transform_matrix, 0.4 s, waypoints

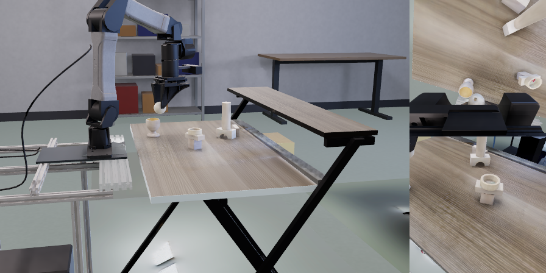R 198 150 116, 1 0 -100, 36 -93 0, 38. Camera 21 -1400 382, 20 95 -24, 98 -21 0
matrix: 0.933 0.360 0.009 0.198 0.360 -0.933 -0.002 0.150 0.008 0.005 -1.000 0.116; gripper: 0.038

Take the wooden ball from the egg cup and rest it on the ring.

matrix: 0.925 0.379 0.008 0.271 0.379 -0.925 -0.004 0.019 0.006 0.007 -1.000 0.130; gripper: 0.033
